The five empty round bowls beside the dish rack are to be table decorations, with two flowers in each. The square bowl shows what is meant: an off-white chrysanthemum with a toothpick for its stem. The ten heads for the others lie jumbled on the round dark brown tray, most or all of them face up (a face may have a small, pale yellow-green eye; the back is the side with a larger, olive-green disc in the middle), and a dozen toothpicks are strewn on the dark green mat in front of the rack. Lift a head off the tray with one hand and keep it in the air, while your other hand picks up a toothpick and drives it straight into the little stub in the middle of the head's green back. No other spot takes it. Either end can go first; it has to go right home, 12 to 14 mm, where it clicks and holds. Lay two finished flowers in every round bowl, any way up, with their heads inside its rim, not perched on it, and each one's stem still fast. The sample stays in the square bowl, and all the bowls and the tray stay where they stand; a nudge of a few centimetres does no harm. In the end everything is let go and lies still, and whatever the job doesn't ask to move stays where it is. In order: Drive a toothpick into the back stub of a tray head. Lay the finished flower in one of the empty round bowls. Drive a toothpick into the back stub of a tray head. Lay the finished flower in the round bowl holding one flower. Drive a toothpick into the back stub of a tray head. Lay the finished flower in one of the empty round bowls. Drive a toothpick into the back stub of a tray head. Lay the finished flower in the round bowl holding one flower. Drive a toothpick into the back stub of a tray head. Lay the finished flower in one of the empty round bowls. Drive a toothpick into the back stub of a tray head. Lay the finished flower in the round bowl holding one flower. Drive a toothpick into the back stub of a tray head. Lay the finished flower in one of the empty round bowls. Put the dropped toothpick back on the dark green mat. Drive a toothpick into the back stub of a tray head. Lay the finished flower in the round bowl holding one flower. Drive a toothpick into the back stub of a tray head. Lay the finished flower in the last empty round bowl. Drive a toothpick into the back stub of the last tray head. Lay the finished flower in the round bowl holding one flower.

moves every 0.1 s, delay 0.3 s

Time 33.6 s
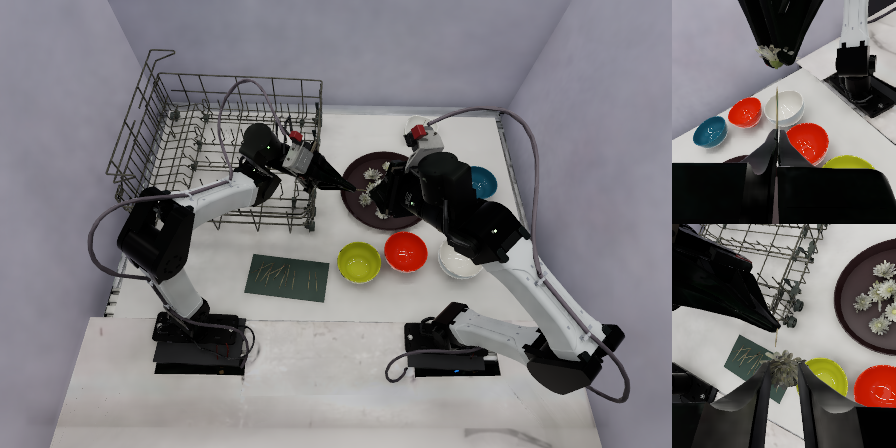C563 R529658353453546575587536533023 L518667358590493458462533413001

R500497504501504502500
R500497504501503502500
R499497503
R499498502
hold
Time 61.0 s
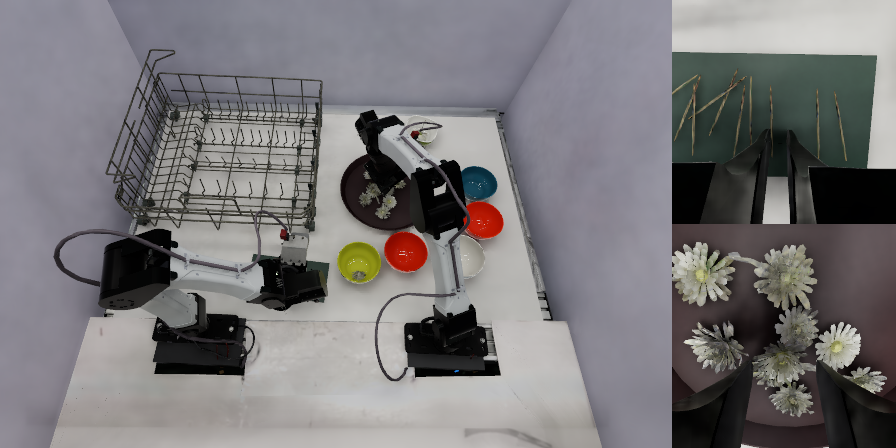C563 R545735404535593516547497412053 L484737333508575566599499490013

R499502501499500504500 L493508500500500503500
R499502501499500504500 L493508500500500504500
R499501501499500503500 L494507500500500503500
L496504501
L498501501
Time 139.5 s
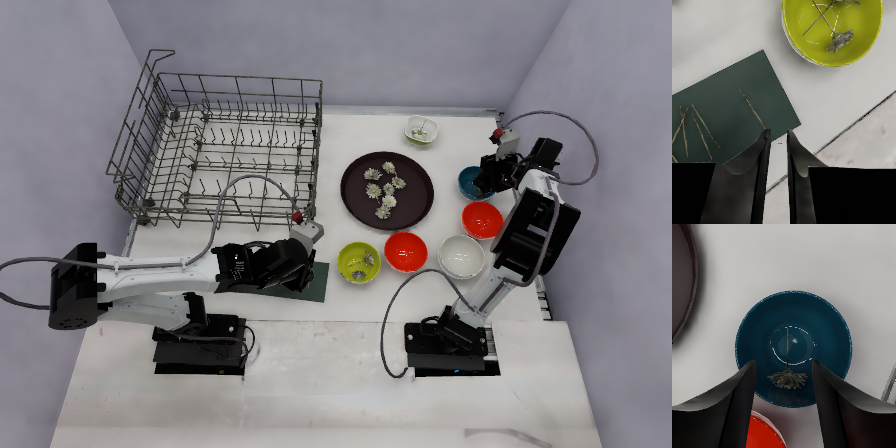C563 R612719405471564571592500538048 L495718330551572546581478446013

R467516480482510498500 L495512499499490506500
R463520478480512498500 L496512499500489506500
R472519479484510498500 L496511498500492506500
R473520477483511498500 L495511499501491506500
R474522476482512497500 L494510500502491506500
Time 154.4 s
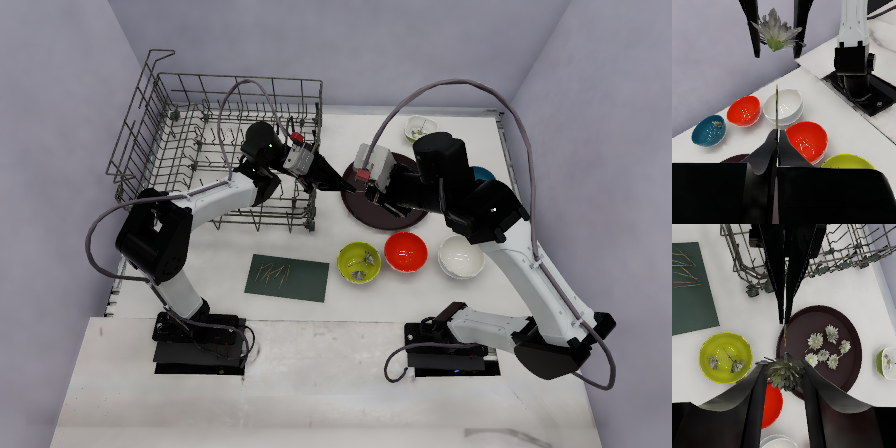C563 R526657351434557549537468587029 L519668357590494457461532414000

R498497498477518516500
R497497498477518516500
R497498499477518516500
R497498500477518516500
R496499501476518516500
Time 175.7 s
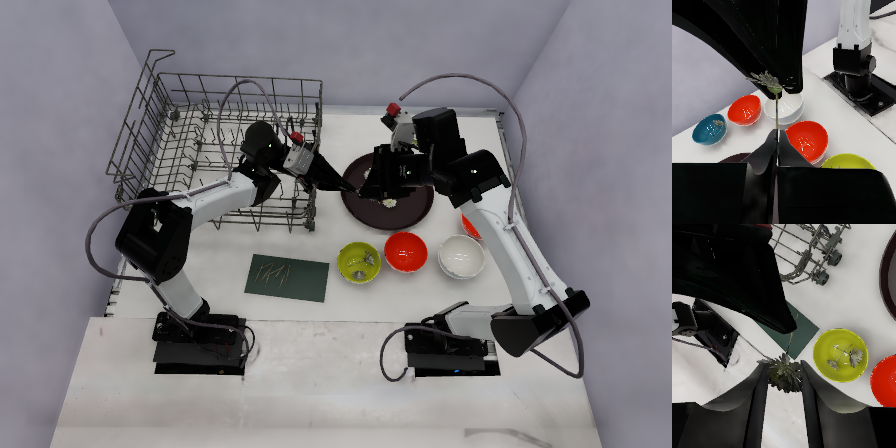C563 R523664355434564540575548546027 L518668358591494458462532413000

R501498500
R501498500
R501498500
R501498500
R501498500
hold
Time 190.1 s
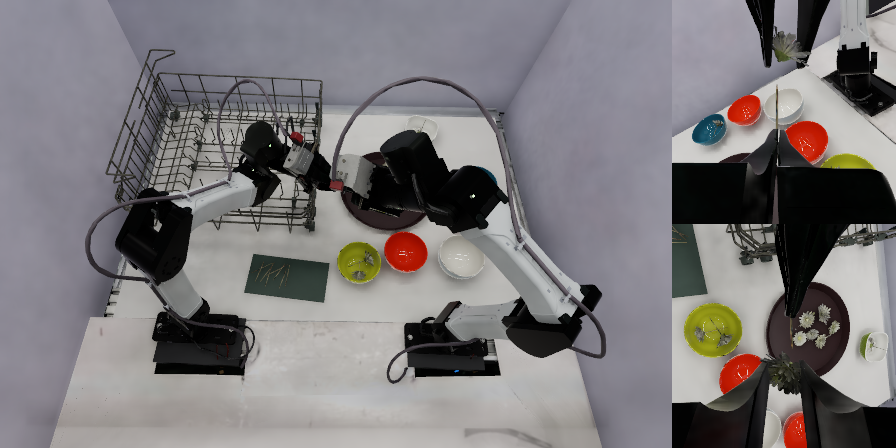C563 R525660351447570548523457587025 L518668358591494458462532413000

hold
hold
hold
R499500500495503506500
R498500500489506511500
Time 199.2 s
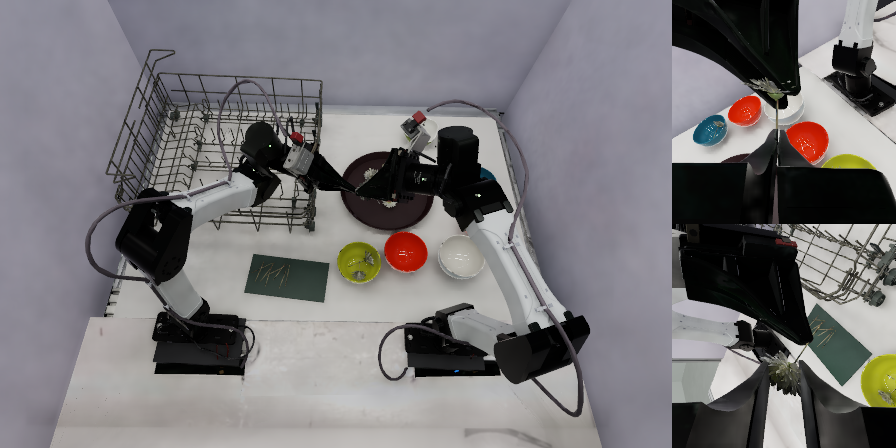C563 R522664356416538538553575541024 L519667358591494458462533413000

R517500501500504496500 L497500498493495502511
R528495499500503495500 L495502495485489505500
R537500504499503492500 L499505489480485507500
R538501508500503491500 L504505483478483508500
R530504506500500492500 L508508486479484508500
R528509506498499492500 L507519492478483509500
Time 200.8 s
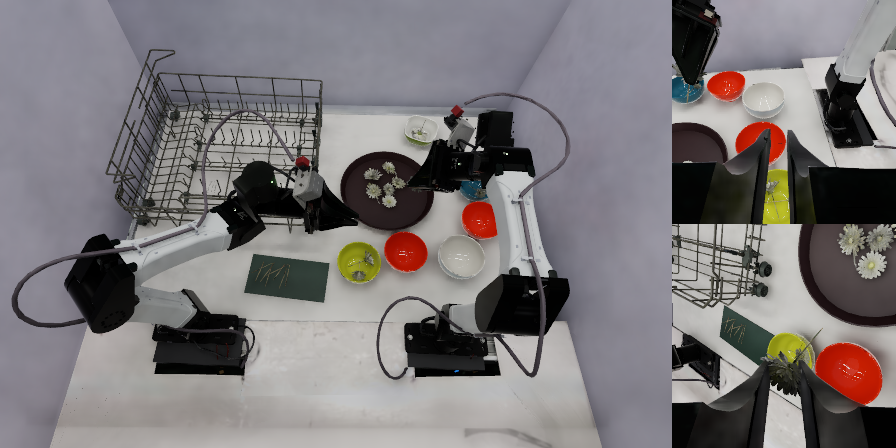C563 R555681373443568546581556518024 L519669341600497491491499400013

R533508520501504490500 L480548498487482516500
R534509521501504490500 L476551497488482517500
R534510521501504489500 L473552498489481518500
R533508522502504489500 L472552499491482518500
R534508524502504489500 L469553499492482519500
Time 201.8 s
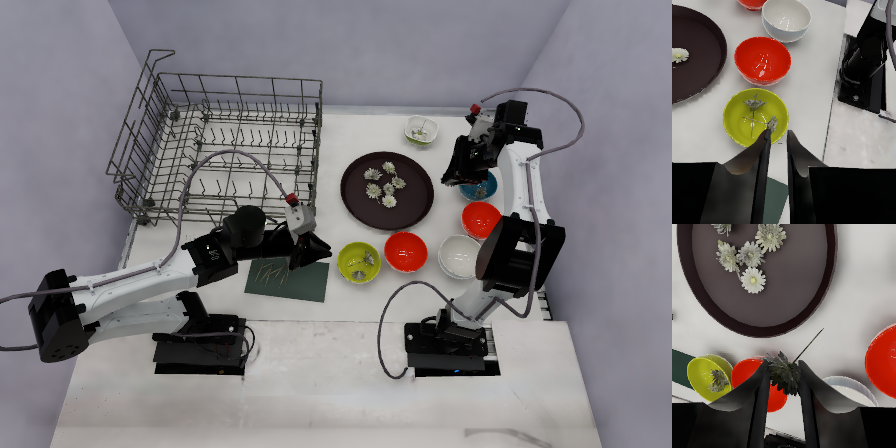C563 R581698387470586542595532502024 L506691333594525523527483405013

R538506529504505488500 L468550505492483519500
R539506530503505488500 L468548505491482519500
R538505530503505488500 L470545506491483518500
R538508530503505488500 L468546506490482518500
R537510528503506488500 L466548506490481519500
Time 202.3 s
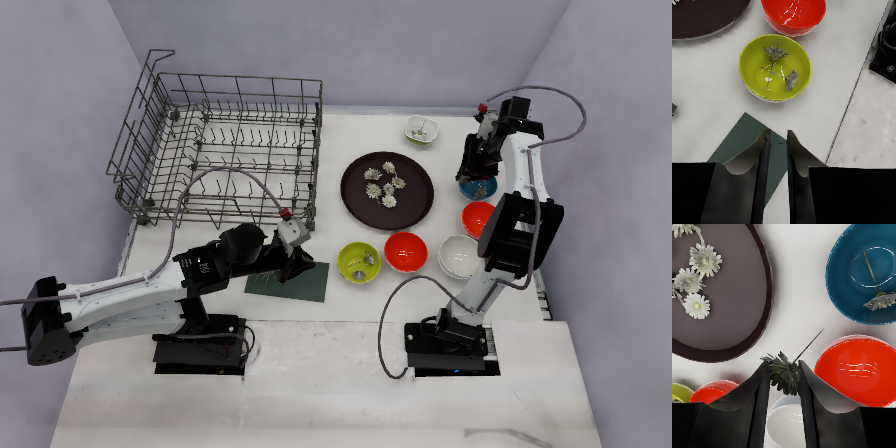C563 R594707395485591539598518495024 L497703332584541536545484412013

R531506525504505490500 L468544505491483517500
R526508523505504492500 L464546504491481519500
R522510522505503493500 L459547504492479521500
R516511519506502495500 L455547504492478522500
R511513517506501497500 L454546503494479522500
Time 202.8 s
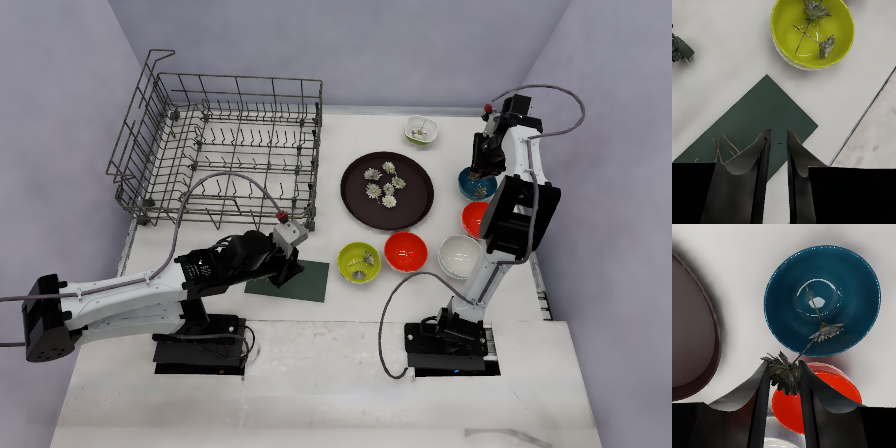C563 R606716403500593536599505488024 L489712333570555545562484423013

R507510513506501499500 L456541504495481520500
R504508509505500500500 L463538502496485517500
R503508507504500500500 L469535502497488514500
R502507506504500500500 L473532501498491512500
R501506505503500501500 L476528501498493511500
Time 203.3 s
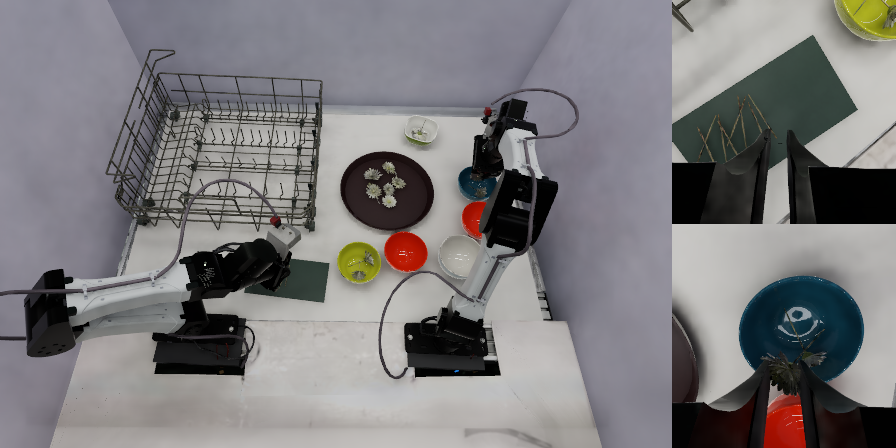C563 R610722407505593537599500487024 L481721334552568552577490437013

R501505504503500501500 L480524502499494510500
R501503505503500501500 L482522502499494509500
R501503504503500501500 L482523502499494509500
R500503504503500501500 L483521502500494508500
R500503503503500501500 L484518502500495507500
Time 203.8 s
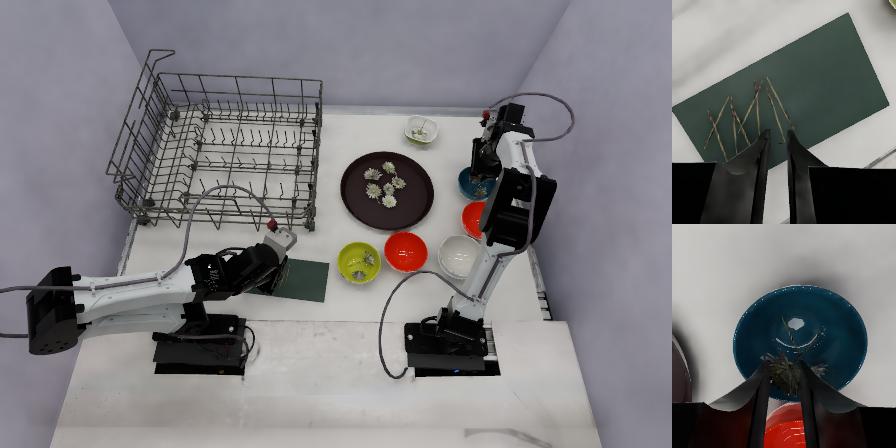C563 R611726408506592538599499487024 L475729334542573554582495444013

R500501502 L486515502501496506500
R500499502 L488512503501496505500
R500498503 L488511503501497505500
R500498503 L488511502500497505500
R500498502 L488511502500497505500
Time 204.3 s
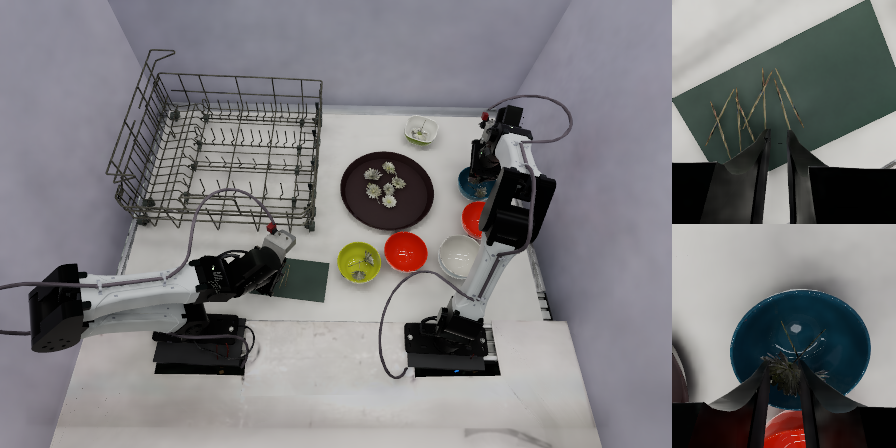C563 R611728409506592538599499487024 L473732334538575555584497446013

R500498501 L489510502500497505500
R500497501 L492507502500498504500
R500496501 L495503501
R499495502 L497501501
R498495502 L498500500
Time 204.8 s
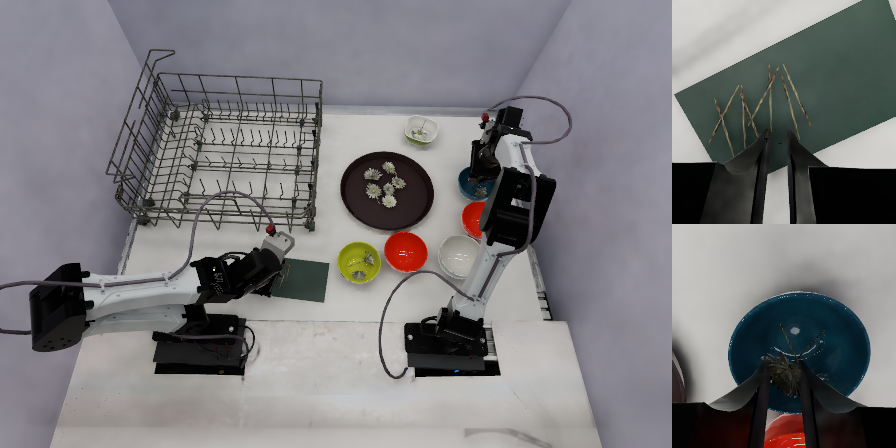C563 R611729409506592539599499487024 L471734334535576555585499447013

R498495501
R498495501
R498495501
R499496501
R499496501
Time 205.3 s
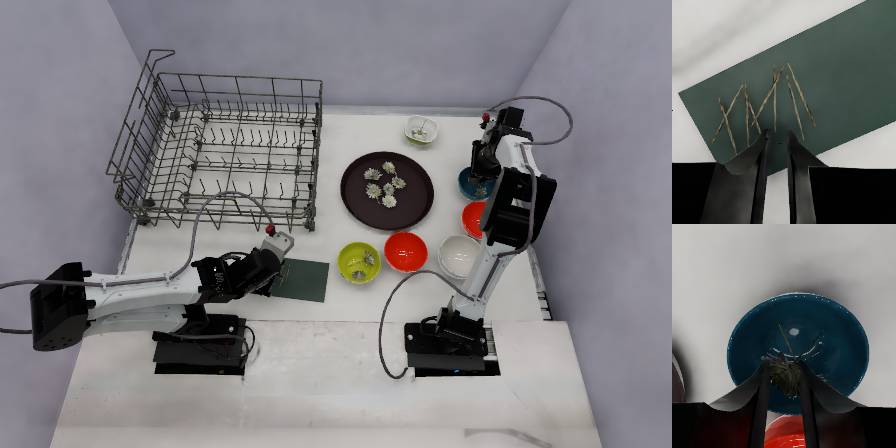C563 R611729409506592539599500487024 L471734334534576556585501448013

R500496500
R500496500
R500496500
R500496500
R500496500
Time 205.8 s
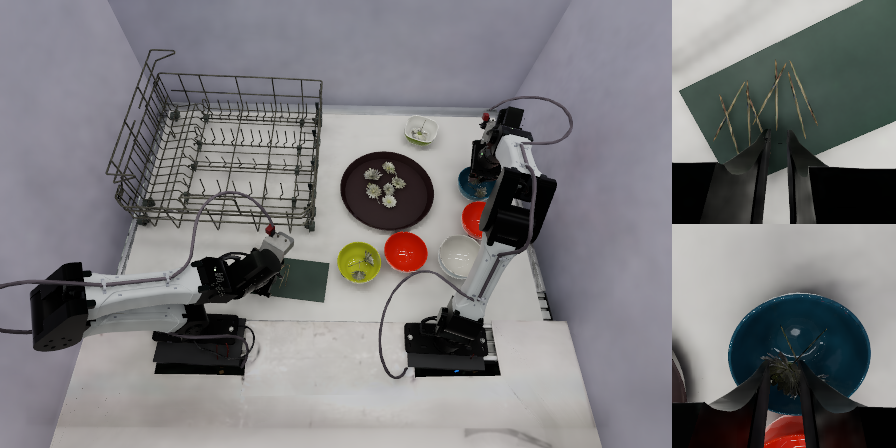C563 R611729409505592539599500487024 L470735334533576556585501448013

R500497500
hold
hold
hold
hold
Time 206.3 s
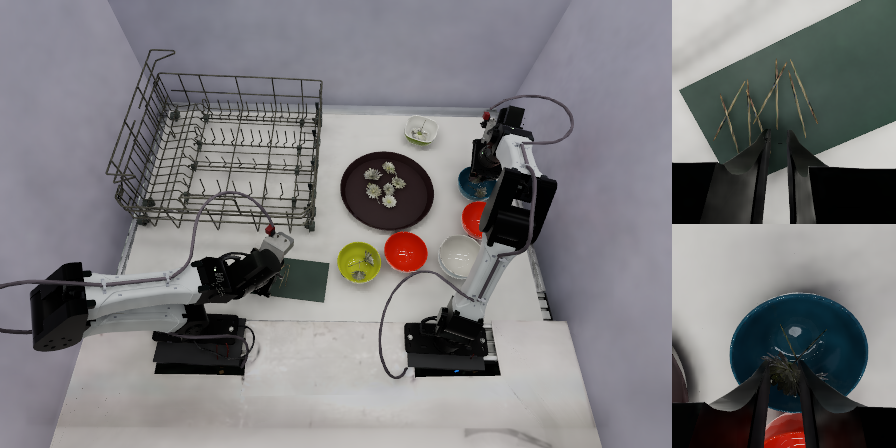C563 R611728409505591540599500487024 L470735334533576555585501448013

R500501500499500500522
R499501500499500500522
R500501500499500500518
hold
hold
hold
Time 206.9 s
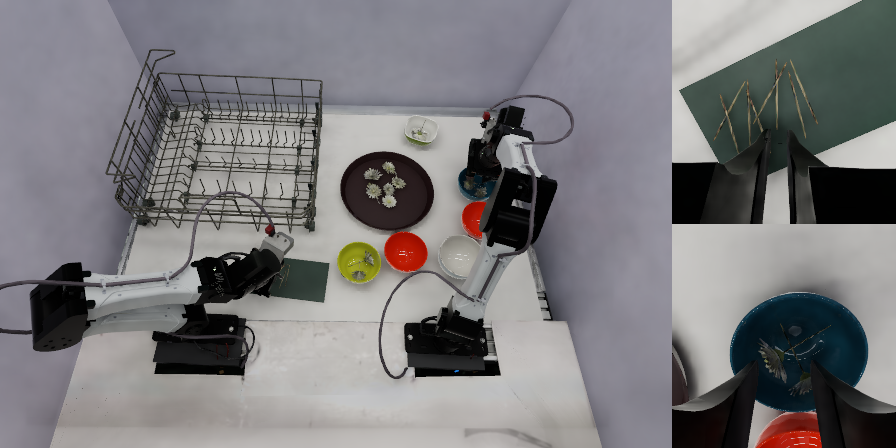C563 R611728409505591540599500487044 L470735334533576556585501448013

hold
R495482498500499500500
R490465494500498500500
R476465490498494499513
R463469488497490499513
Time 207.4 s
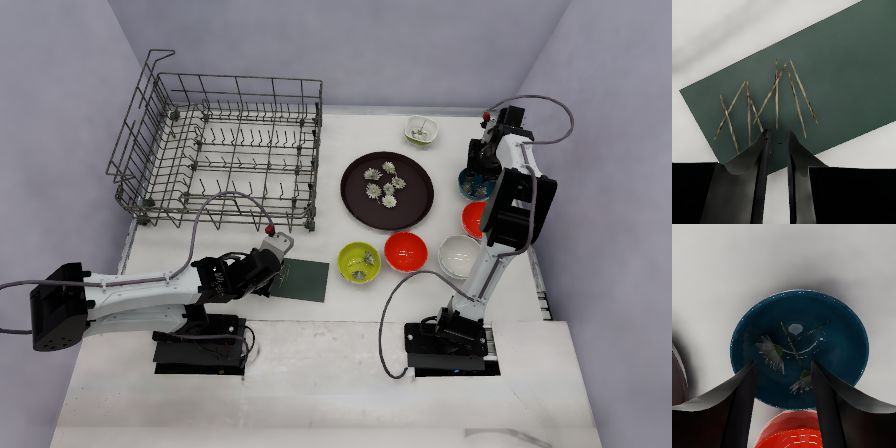C563 R611728409505592540599500487045 L470735334533576556585501448013

R461479488497489499510
R458493488495488499500
R460502487494488498500
R457506486493487498500
R467507487494490498500
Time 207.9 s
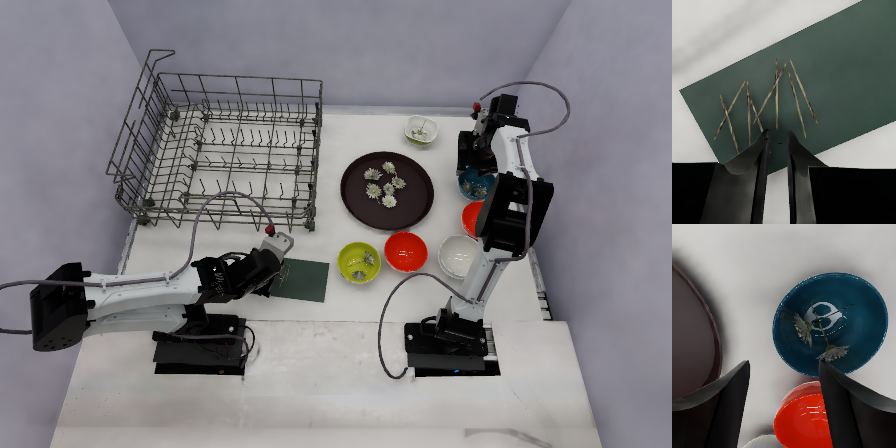C563 R601718407502592539600500496058 L470735334533576556585501448013

R466508485494489498500
R467509483494489498500
R461510482493488497500
R468508484494490497500
R466508485494489497500
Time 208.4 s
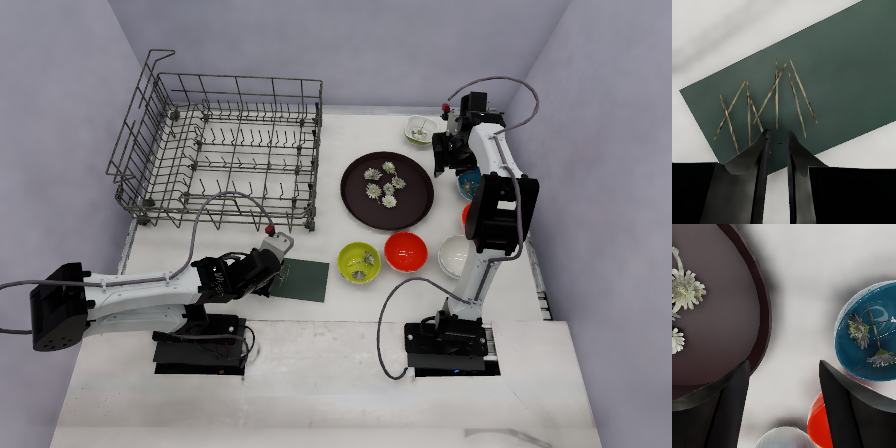C563 R586718406496594534599500511058 L470735334533576556585501448013

R468510484494490497500
R463512483493488497500
R471511485493491497500
R468514484493490497500
R470516486492490497500
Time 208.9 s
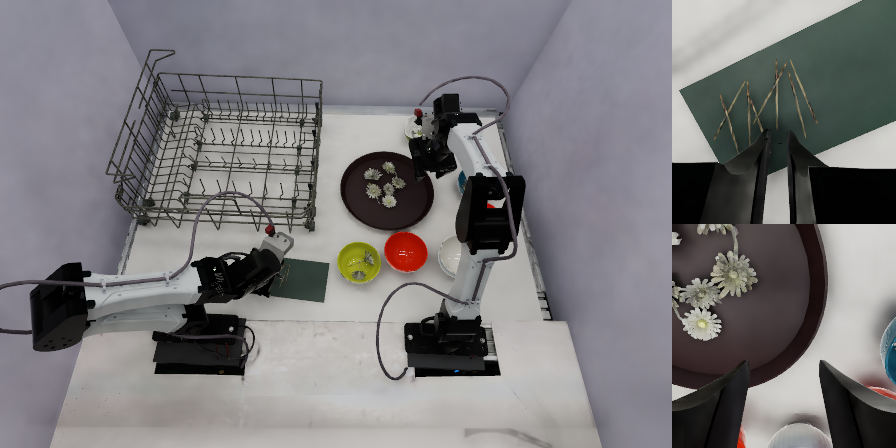C563 R571719403493595530597500525058 L470735334533576556585501448013

R470517488492490497500
R473518489493491497500
R478522491493492497500
R486524492494495497500
R491525494494496497500
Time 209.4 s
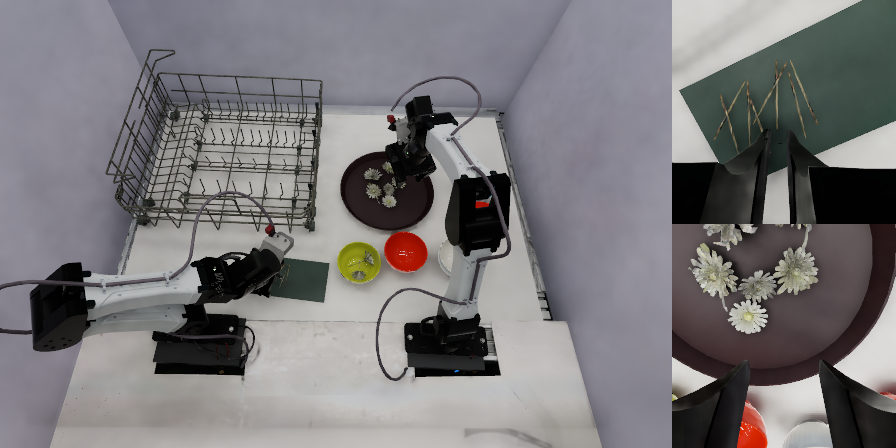C563 R557720400490596524593500538058 L470735334533576556585501448013

R493525495495497497500
R493524496496497497500
R494523496496497497500
R494523496496497497500
R495525496496497497500
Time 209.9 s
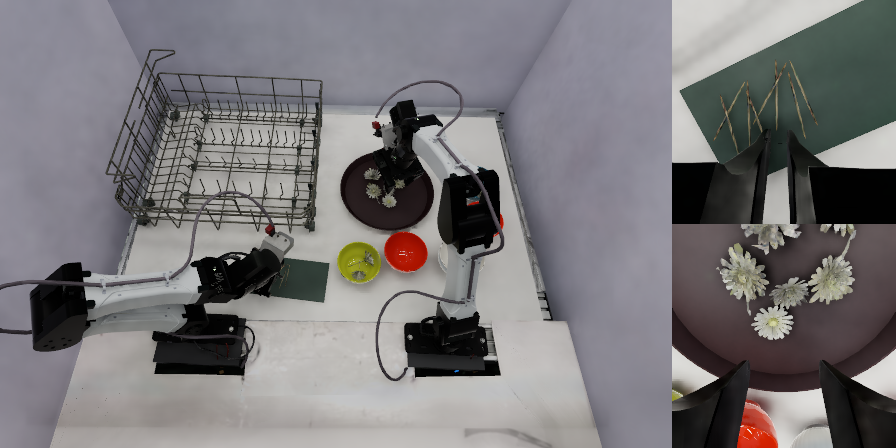C563 R551724398489597520590501544058 L470734334533576556585501448013

R496525496496497497500
R497522496497498497500
R499520495496499497500
R501519495496499497500
R502519494496499497500
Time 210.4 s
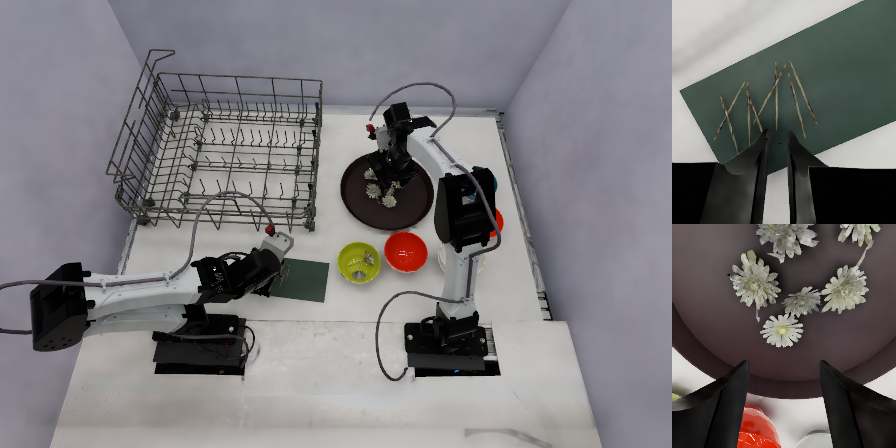C563 R549726398489597520589501546058 L470734334533576556585501448013

R502519494496499497500
R502519494496499497500
R502518494496499497500
R502513495497500498500
R501506498
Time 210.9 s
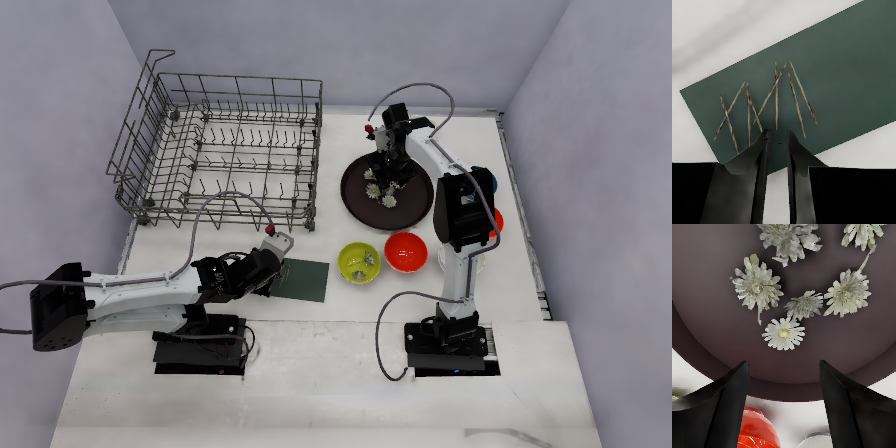C563 R548727398489597520588501547058 L470734334533576556585501448013

hold
R500497502
R500497501
R500498500
R500498500
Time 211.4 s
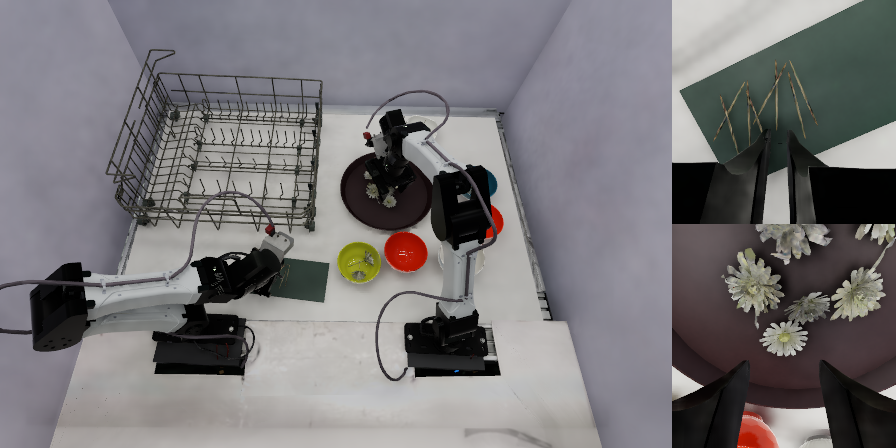C563 R549731397491598516588500547058 L470734334533576556585501448013

R500498500
R500498500
R500498500
R500498500
R500498500
R500498500
R500498500
R500498500
R500498500
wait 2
R500507500498500499500 L501504503
R500514499496500498500 L502506506
R501519499494500497500 L503509507
R501520499494500497500 L501510506
R500521499494500497500 L500511504
R500516500496500498500 L499511503
R499514501 L497513502500502503500
R499514502 L496515501500502503500
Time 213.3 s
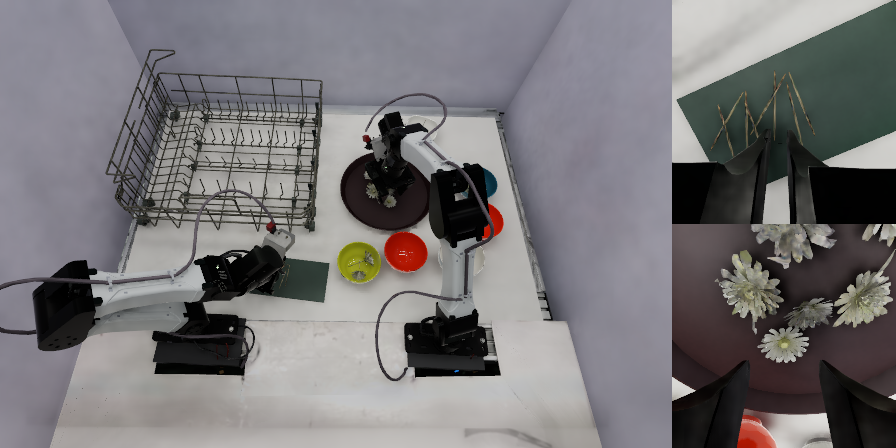C563 R549735396492599513588501547058 L472735336534575556586499449013

R499516502 L494517500500502504500
R499518502 L493519499500502504500
R499518501 L492518498499501504500
R499517499 L492515498499501504500
R500515498497500498500 L492512498499501504500
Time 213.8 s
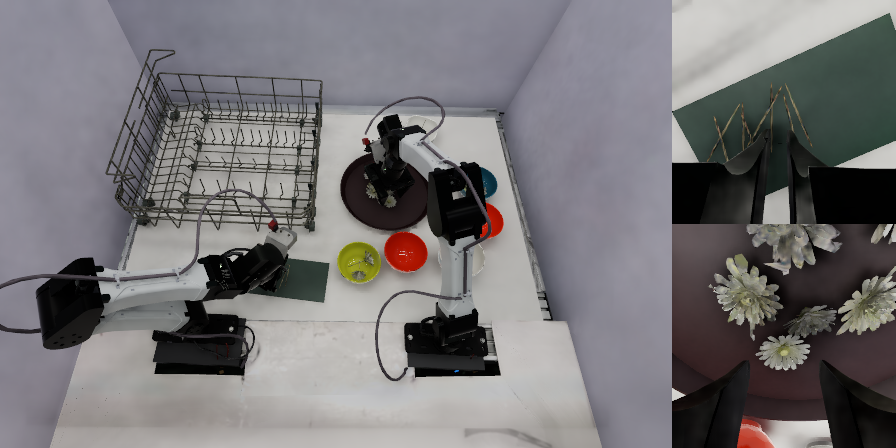C563 R549737396493599511588501547058 L474736337535574557586498449013

R500515497497500498500 L492512497500501504500
R500514497497500498500 L492512497499501504500
R500513497497500498500 L491512497499501504500
R500511497 L491511497499501505500
R500507498 L494507498500501503500
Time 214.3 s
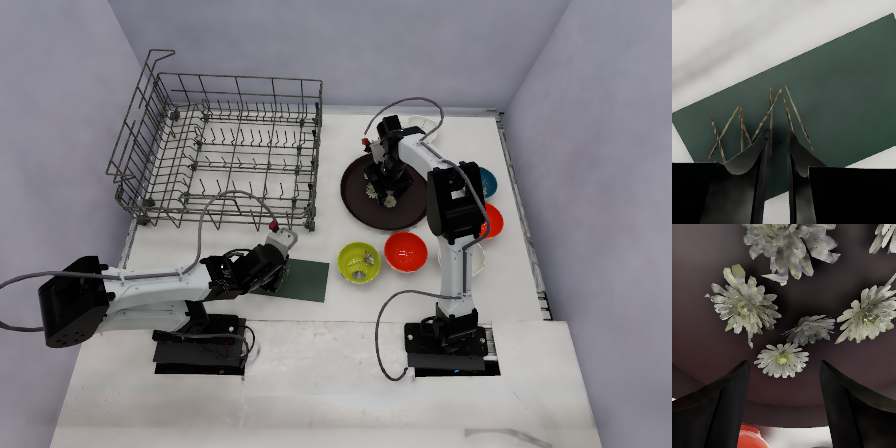C563 R549738397493599512588501547058 L474737338536574557586497449013

L498503499
L498502499
L498502499
L497502499
L498502499
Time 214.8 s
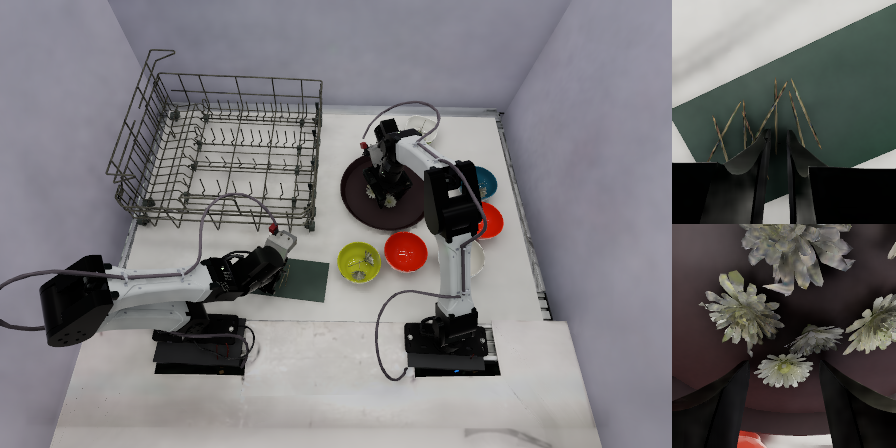C563 R549741396494599510588500547058 L472739337534575556586500448013

L498502499
L498502499
L497502499
L497502499
L497502499
R500500500500500500494 L497502499500500501487
R500500500500500500494 L497502500499500501487
R500500500500500500488 L497502499499500502493
R500500500500499501488 L497502499
R500500500500499501488 L497502499
R500500500500499501488 L497502499
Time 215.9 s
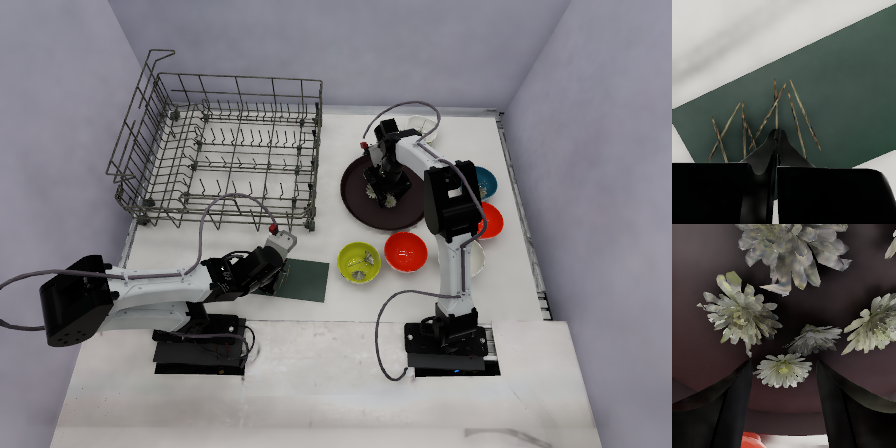C563 R549741396495599510588500547053 L473739337535575556586499448000

R500500500500499500488 L497502499
R500500500500499500488 L497502499
R500500500500500500488 L497502498
R500500499500500500488 L497502498
R500500499500500500488 L497502499
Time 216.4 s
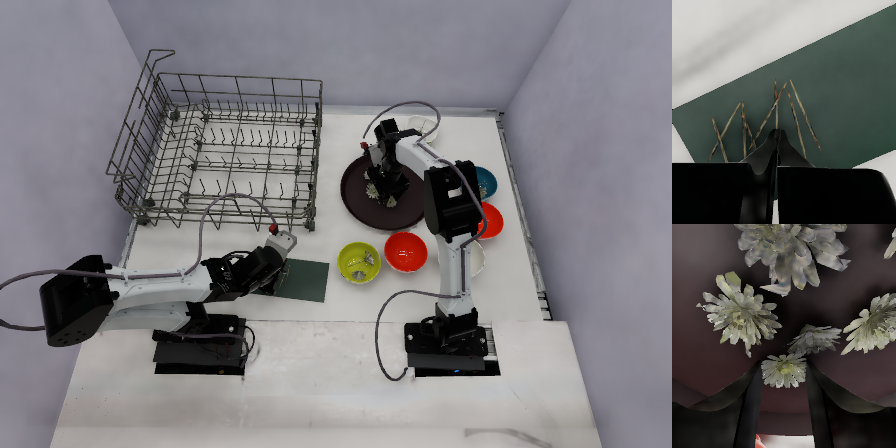C563 R549741396495599510588500547034 L472739337535575556585499448000

R500500499500500500488 L497502499
R500500499500500500494 L497502499
R500500499500500500494 L497502498
R498482499500499501494 L500489498500504500500
R497463498501498501504 L503476498500509499500
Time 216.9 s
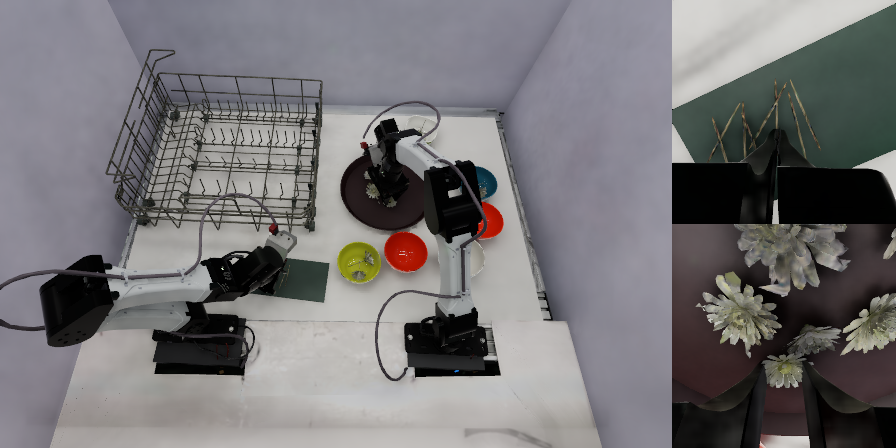C563 R549741396495599510588500547029 L472739337535575556585499448000

R492446496503496501500 L512464497501513495500
R487430496507493502500 L527453498503517489500
R479419496512490504500 L543446498505520481500
R482430497512491504500 L538456499504516483500
R481431496513490505500 L542455498505516481500
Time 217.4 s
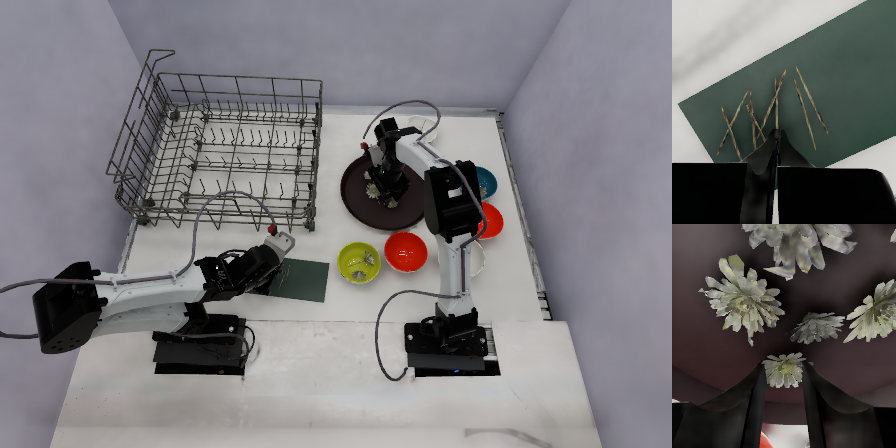C563 R549738395496600507588500548029 L471737336536577553582502443000

R481434493512489505500 L546448498507518478500
R478431489513487505500 L553437497509520473500
R482439492512490505500 L547440500509516475500
R482434489514489506500 L547434499510517473500
R483433487514489506500 L547431497511519473500
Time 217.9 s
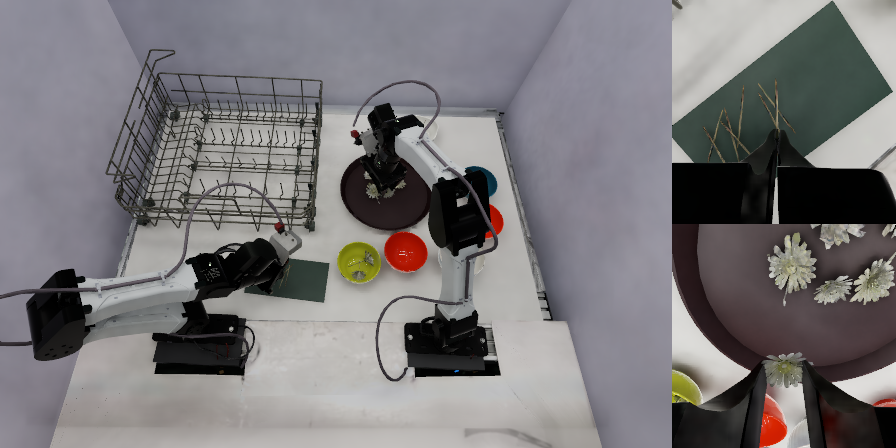C563 R542721392492598516582497558029 L478729334552572546571495429000

R487445489511491505500 L542438498510516476500
R485440484513489505500 L546430500510517473500
R485436481514488506500 L549424502510518471500
R489445484512491505500 L543431502509516474500
R489439480513490506500 L548425506509517473500
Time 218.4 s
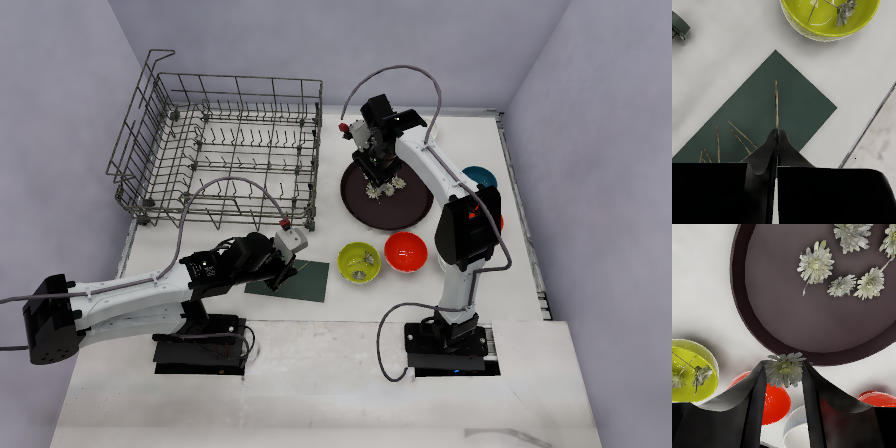C563 R536705388485596525574494567029 L487719333570560540557488418000

R493453487511493505500 L537437505508513477500
R492448482512491506500 L544429508508516474500
R494456486510493505500 L535436505508513477500
R493448479512490506500 L540427508509516474500
R495455484510493506500 L532435505509513477500
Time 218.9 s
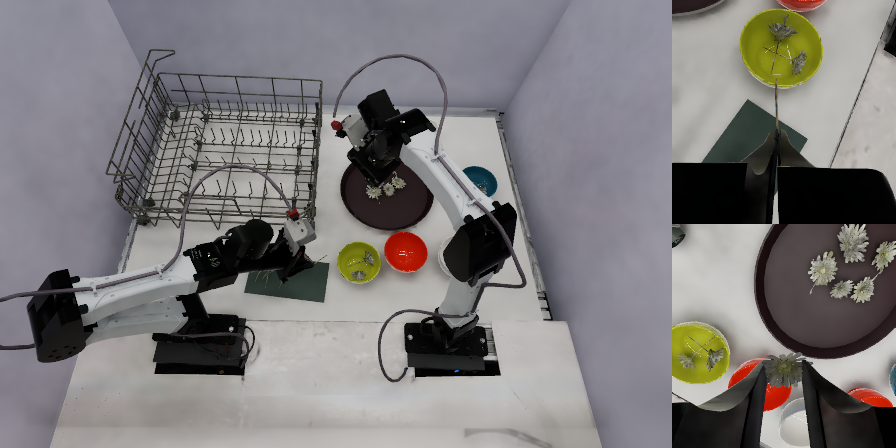C563 R532694382479593532567490574029 L497709333582548531543483411000

R494447477512490507500 L537427508510517475500
R494440471514489508500 L537423510513519473500
R495448476513490507500 L532429509512517476500
R496443471514489508500 L531425509515519474500
R499442468515488508500 L528425508517521474500
